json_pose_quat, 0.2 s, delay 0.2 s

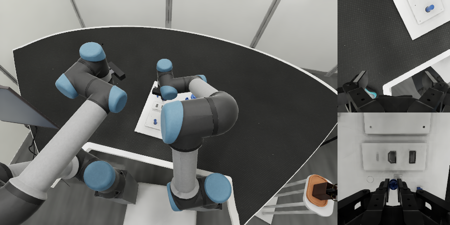R 511 28 58, -1 0 -100, 19 98 0, 12. L 326 259 295, -3 2 -100, -64 -77 0, 85. Camera -124 -36 1061, 47 2 -88, 9 -100 2
{"right": {"position": [0.511, 0.028, 0.058], "rotation": [0.004, -0.098, -0.995, 0.000], "gripper": 0.012}, "left": {"position": [0.326, 0.259, 0.295], "rotation": [0.005, -0.940, 0.340, 0.017], "gripper": 0.085}}

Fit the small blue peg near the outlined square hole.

{"right": {"position": [0.515, 0.037, 0.053], "rotation": [0.001, -0.097, -0.995, -0.001], "gripper": 0.000}}
